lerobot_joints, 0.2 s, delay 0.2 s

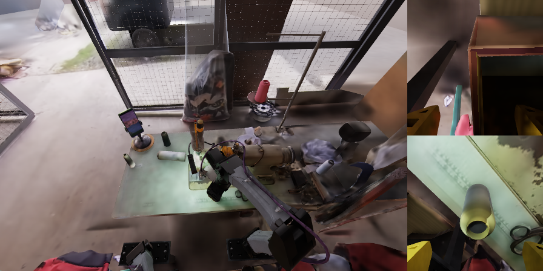R joints 29 80 68 -72 -3 -20, 216 -101 487, 7 9 -99, 77 -64 -1, 70. L joints -138 138 21 26 0 -57, -117 128 147, 1 2 -100, -99 -15 -1, 59. Camera -59 -34 1196, 64 -1 -77, -3 -100 -2
{"right_j1.pos": 29.1, "right_j2.pos": 80.2, "right_j3.pos": 68.0, "right_j4.pos": -71.8, "right_j5.pos": -2.5, "right_j6.pos": -20.4, "right_grip.pos": 75, "left_j1.pos": -138.1, "left_j2.pos": 138.5, "left_j3.pos": 21.5, "left_j4.pos": 26.2, "left_j5.pos": 0.3, "left_j6.pos": -56.6, "left_grip.pos": 64}

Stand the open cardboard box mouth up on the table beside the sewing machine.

{"right_j1.pos": 29.1, "right_j2.pos": 80.2, "right_j3.pos": 68.0, "right_j4.pos": -71.8, "right_j5.pos": -2.5, "right_j6.pos": -20.4, "right_grip.pos": 75, "left_j1.pos": -138.1, "left_j2.pos": 138.9, "left_j3.pos": 21.8, "left_j4.pos": 27.2, "left_j5.pos": 0.1, "left_j6.pos": -56.4, "left_grip.pos": 64}
